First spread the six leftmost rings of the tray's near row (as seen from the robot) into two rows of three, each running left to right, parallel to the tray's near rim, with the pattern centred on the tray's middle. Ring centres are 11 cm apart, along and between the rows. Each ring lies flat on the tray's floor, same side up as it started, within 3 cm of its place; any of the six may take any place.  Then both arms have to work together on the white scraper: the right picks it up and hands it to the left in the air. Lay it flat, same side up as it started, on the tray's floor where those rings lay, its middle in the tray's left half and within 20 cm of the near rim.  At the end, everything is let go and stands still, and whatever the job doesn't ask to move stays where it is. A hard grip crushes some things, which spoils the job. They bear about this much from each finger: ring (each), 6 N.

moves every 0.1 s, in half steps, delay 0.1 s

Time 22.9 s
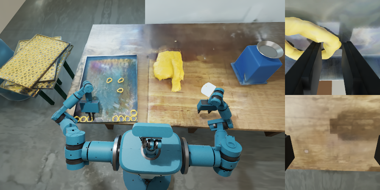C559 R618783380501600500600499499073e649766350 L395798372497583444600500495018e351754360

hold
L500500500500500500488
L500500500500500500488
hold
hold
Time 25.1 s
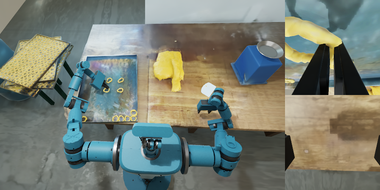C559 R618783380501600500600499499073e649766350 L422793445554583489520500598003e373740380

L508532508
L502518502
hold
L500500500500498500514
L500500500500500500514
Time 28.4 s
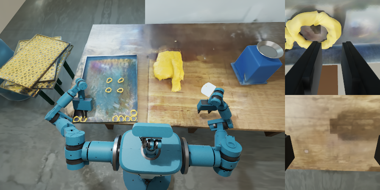C559 R618783380501600500600499499073e649766350 L382793374494584445600501491017e345747357

L497524484
L499520488
L499516490
L498508494e492494494
Le494492498
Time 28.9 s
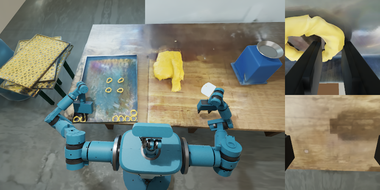C559 R618783380501600500600499499073e649766350 L381799371494583445599501490017e344750354

L500500500500500500489
L500500500500500500489
hold
hold
hold
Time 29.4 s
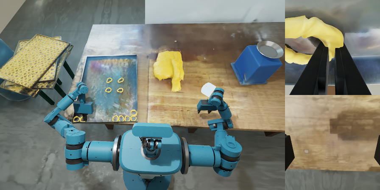C559 R618783380501600500600499499073e649766350 L381799371494583445599500490005e343748355

hold
L500484506
L500468508
L506462538500484500500
L509458566500468500500
L513474595502438500500
L516494617502412500500
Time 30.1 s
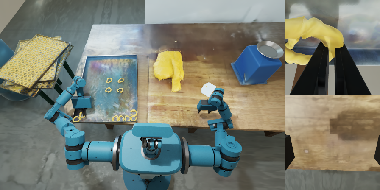C559 R618783380501600500600499499073e649766350 L382791381504583444600501509005e345744359

L516498625500404498500
L517498629500404498500
L517498633500404500500
L517496637500404500500
L515496637500406500500
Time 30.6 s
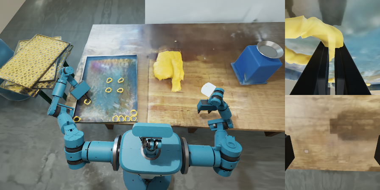C559 R618783380501600500600499499073e649766350 L386791416547583470552501585005e350740366

L515498637502408500500
L515498639502414500500
L515498639500416498500e535520518
L515500633500426500500e545518526
L514498627502434500500
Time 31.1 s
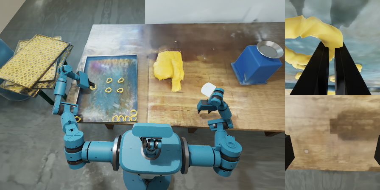C559 R618783380501600500600499499073e649766350 L390790459551583521462500593005e357741370

L513514595502456500500
L511536564500478500500
L505536530500490500500
L502532506
L500518500
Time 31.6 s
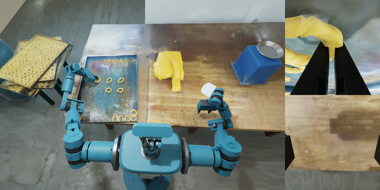C559 R618783380501600500600499499073e649766350 L392796475545583533442499582004e366742376

L500504500
L500500500500500500513
L502500500500500500513
L500500500500500500506
hold
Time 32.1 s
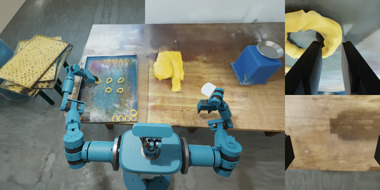C559 R618783380501600500600499499073e649766350 L392797474545583533442499581017e365742375

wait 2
L500482500
L500462498
L492452466500522500500
L483450433500544500500
L471468399500564500500
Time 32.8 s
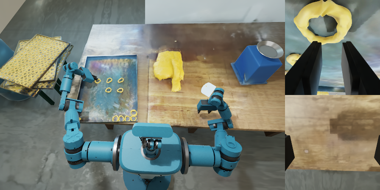C559 R618783380501600500600499499073e649766350 L392790469549583527453499588017e363739375

L464490372500580500500
L461494366498582500500
L461496364498582500500
L461496364500584500500
L461498364500584500500
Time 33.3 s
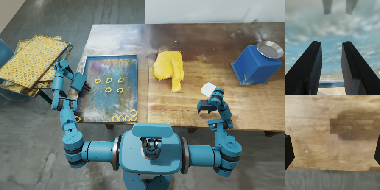C559 R618783380501600500600499499073e649766350 L381786430552583480537499593017e355733371

L461498364498584502500e474532469
L459498362498584502500e470540461
L459500364498584500500
L459500364500584502500
L468510381500570502500
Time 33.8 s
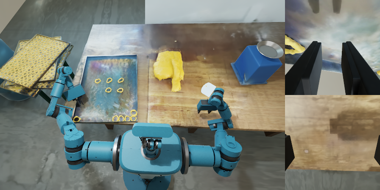C559 R618783380501600500600499499073e649766350 L372785396524584451590500543017e347740363

L473518401498556500500
L485526435498530500500
L498534466500508500500e477502471
L499522484e485494485
L496504496
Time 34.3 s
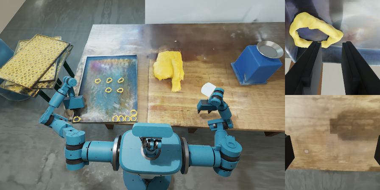C559 R618783380501600500600499499073e649766350 L368791377506584445599500511017e339744351

hold
hold
L502512492
L501526484
L501528482
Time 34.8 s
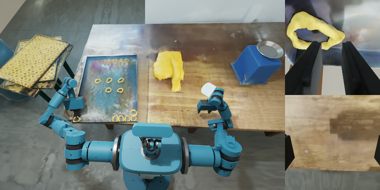C559 R618783380501600500600499499073e649766350 L368794375505583445599500510017e338745350

L501524484
L499520486
L499516490
L500508494
hold
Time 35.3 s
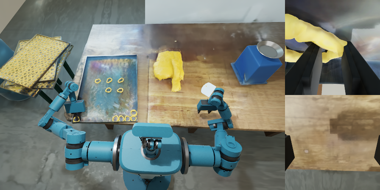C559 R618783380501600500600499499073e649766350 L368799372505583444599501510017e337747347

L500500500500500500489
L500500502500500500489
hold
hold
hold
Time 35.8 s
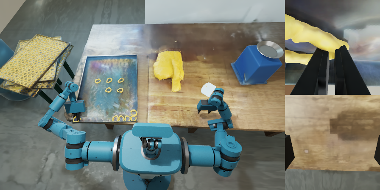C559 R618783380501600500600499499073e649766350 L368799372505583444599501510004e337747347

hold
L500500500500502500509
L498500500502502500509
hold
hold
L500502498500502500493
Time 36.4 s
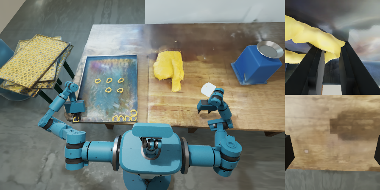C559 R618783380501600500600499499073e649766350 L368799372505583445600500509013e336747347

L500500500500502500493
hold
hold
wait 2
L500484504
L500468508
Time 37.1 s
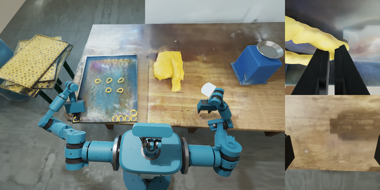C559 R618783380501600500600499499073e649766350 L368798372504583445600500509004e337747347

L512460541500482500500
L524458571500466500500
L537476604500440500500
L549494632500416500500
L551496638502414500500
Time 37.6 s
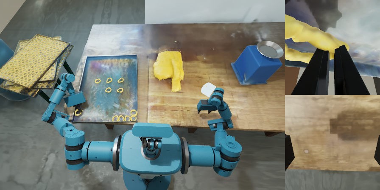C559 R618783380501600500600499499073e649766350 L373791390523583449590502544004e343742357

L551496636500416498500
L551496636500420498500
L549496636500424500500
L549496634500430498500
L546496628500436498500
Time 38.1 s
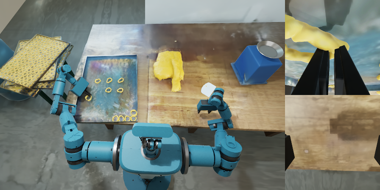C559 R618783380501600500600499499073e649766350 L388791432553583485526501597004e355739370

L537512598502458500500
L525532567502480500500e550496532
L514534531498492500500e537502520
L508534508
L502516502
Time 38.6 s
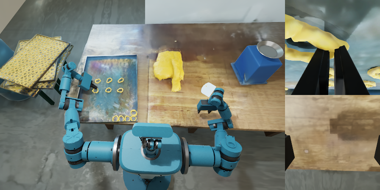C559 R618783380501600500600499499073e649766350 L394797447555583497504501600004e365738376

L502504498
L502500500500500500514
L500500500500500500514
L500500500500500500506
hold
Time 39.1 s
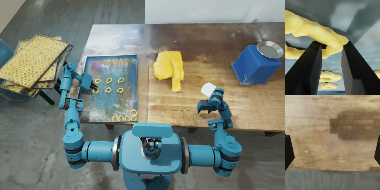C559 R618783380501600500600499499073e649766350 L394798448555583497504501600017e365738376

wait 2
L500480500
L500462500
L515440489502500500522
L529422479502500500522
L556436459502500500511
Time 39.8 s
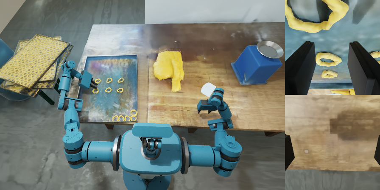C559 R618783380501600500600499499073e649766350 L397787446555583498504500600034e363738375

L583454440
L591460433
L593462433
L585466438e524540495
L577468442e530532500
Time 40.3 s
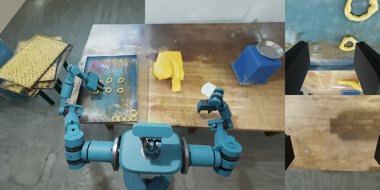C559 R618783380501600500600499499073e649766350 L421773429555583498503500600039e362749370

L560474459
L539484474
L517492487
L504498496
hold
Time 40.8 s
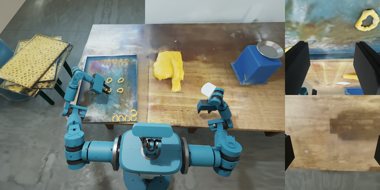C559 R618783380501600500600499499073e649766350 L430769423556583499503499600039e366753370

hold
Re502500500
R500502502500506502500e504500498
R498504502498512504500e506500496
R496506500496516504500e510498494
R496508500496520506500e514498491
R496510500496526508500e517500489
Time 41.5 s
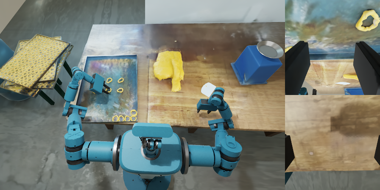C559 R617783380497600499599502489073e651766349 L430769423556583499503499600039e366753370

R496510502494530508500e519498487
R496510502492534508500e521496487
R494512502491540510500e523496485
R494512504491542512500e525496481
R496512506489546513500e529496481
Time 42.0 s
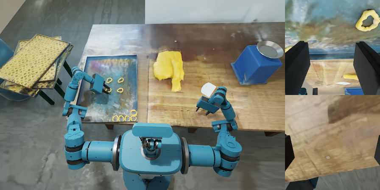C559 R615786381486599495589510456073e656765346 L430769423556583499503499600039e366753370

R498512506487550513500e529494479
R498510508485554513500e529494479
R499508510483556513500e531492476
R499506512483558513500e533490474
R501506514481562513500e533490472
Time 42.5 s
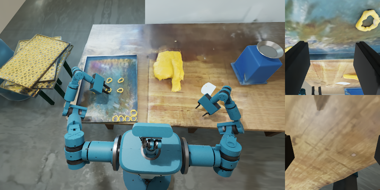C559 R614789384469595493554511416073e664764339 L430769423556583499503499600039e366753370

R505504518479564515500e533490470
R507502522477564517500e533490470
R511500523475564515500e531488470
R513498527475566515500e531488470
R517496529475566517500e530488466
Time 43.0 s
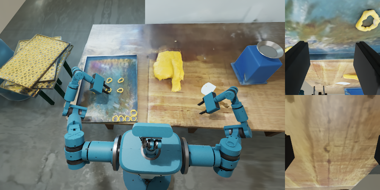C559 R614789390451587498493494400073e673761332 L430769423556583499503499600039e366753370

R524494531473566519500e530486466
R528494535471566519500e530486466
R534492536471566519500e528484467
R538490538473564521500e526484467
R544490538473562521500e526484467
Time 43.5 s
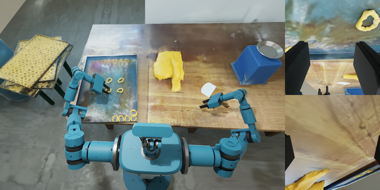C559 R621787399437577512440462430073e681757323 L430769423556583499503499600039e366753370

R546488538473562521500e522484469
R550488536473558521500e523484471
R552486537477554523500e521482473
R554486535479552523500e519484471
R558488531479550521500e517484473
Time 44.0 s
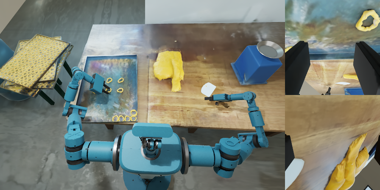C559 R635783411433566534427433488073e687753314 L430769423556583499503499600039e366753370

R558486531481546521500e515484477
R553486527483542521500e513486479
R551488523485538519500e513486479
R549490520487534517500e511488481
R543490516489528515500e509490484
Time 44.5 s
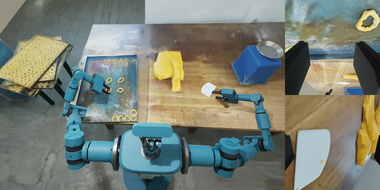C559 R649779418437560549445421526073e691749308 L430769423556583499503499600039e366753370

R537490512491524512500e507490488
R531492510495520510500e505494488
R520496507496512508500e504496492
R512500503496506504500e502496498
R506498502e502498498
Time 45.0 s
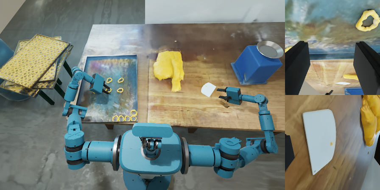C559 R656778420440558555456418538073e692748306 L430769423556583499503499600039e366753370

hold
hold
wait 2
R495504516
R488510533
R475516559502502500500
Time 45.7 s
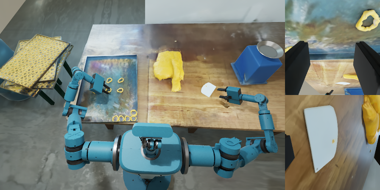C559 R656779423440558555457419539073e690748310 L430769423556583499503499600039e366753370

R468520580502504500500
R461522592500504502500
R459524598
R459526592500502500500
R464524586500504500500
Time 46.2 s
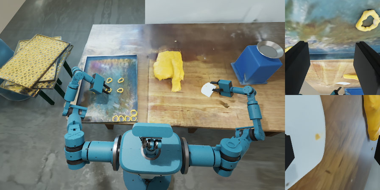C559 R648785445442558558459418540073e682751327 L430769423556583499503499600039e366753370

R477530551
R487536521
R496520506
R496504502
hold
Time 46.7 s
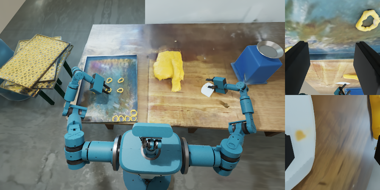C559 R644791455443558559459418541073e675752337 L430769423556583499503499600039e366753370

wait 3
R500502500
hold
R502502500
R500502500
R500504500
hold
R500502500
R500504498
R500504500e492512500
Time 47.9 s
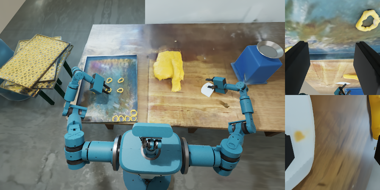C559 R644791455443557559459418540073e674753337 L430769423556583499503499600039e366753370

R500500500
R500500500
hold
hold
R497502488500496498500
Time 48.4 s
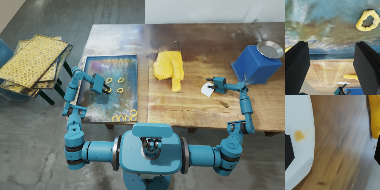C559 R644791456443557559460418540073e674754337 L430769422556583499503499600039e366753370

R497504476498494498500
R496504470498492500500
R494502466500492500500
R496502464500494500500
R496504462500494500500
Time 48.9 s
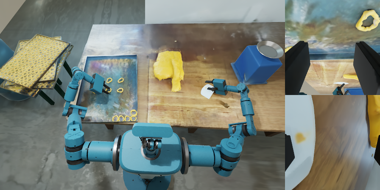C559 R642791449439557555456418537072e676755334 L430769422556583499503499600039e366753370

R494504464
R494502464498496500500
R496502462
R498502464500496500500
R498504462
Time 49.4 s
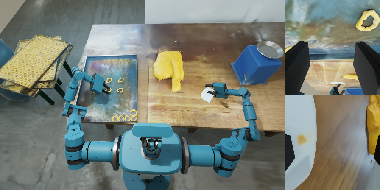C559 R640791439437557553455418535072e680756325 L430769422556583499503499600039e366753370

R496504464500496500500
R496502464
R498502464500498500500
R496502462498496500500
R496502462
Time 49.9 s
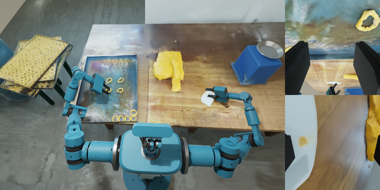C559 R639791428434557550454418533072e683757316 L430769422556583499503499600039e366753370

R496502464500498498500
R496502464500496498500
R498502464500496500500e505508472
R498502464e505508472
R494502464500496500500
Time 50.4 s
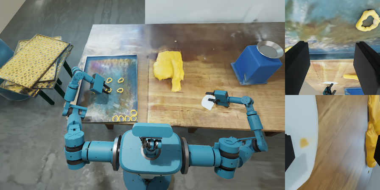C559 R637791420433557548452418531072e686758309 L430769422556583499503499600039e366753370

R496504462
R498502464500496500500
R496502464
R496502466498498500500
R496502464498496500500
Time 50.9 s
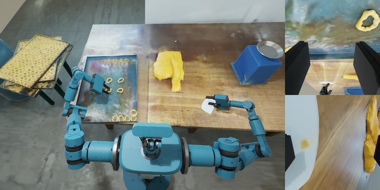C559 R635791409431557545452418530072e688757300 L430769422556583499503499600039e366753370

R498504462
R498502464500496498500
R496504462
R496502464500498500500
R496502464500496500500
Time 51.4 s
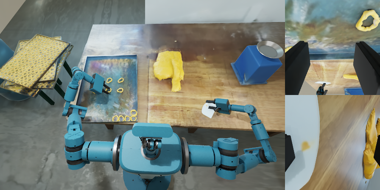C559 R634791400430557543450418528072e691755293 L430769422556583499503499600039e366753370

R498502464
R498502462498496498500
R498502464
R498502466500498500500
R500500500500500500500
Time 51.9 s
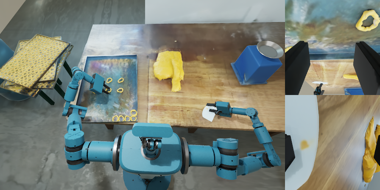C559 R633791393429557542449418527072e692753288 L430769422556583499503499600039e366753370

R500500500500500500500
R503510512
R503500514
R502496504
hold
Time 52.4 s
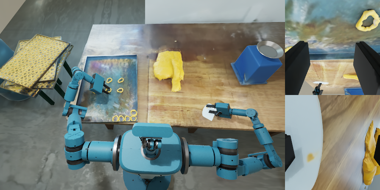C559 R633791391429557541449418527072e693752286 L430769422556583499503499600039e366753370

R501502490
R499504480
R497504472500498500500
R498502466500496498500
R498502466500496498500
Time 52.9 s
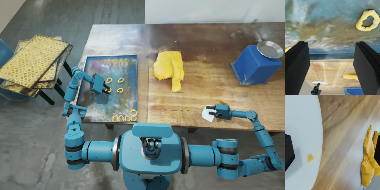C559 R631791387428557540449418525072e693751282 L430769422556583499503499600039e366753370

R498502466
R498502466498496500500
R498502466
R498500468500498500500
R496502464500496500500
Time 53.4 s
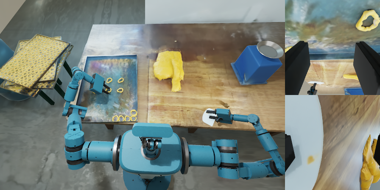C559 R630791377427557537448418524072e695746275 L430769422556583499503499600039e366753370

R498502466
R498502466
R498502466
R498502466
R498502470
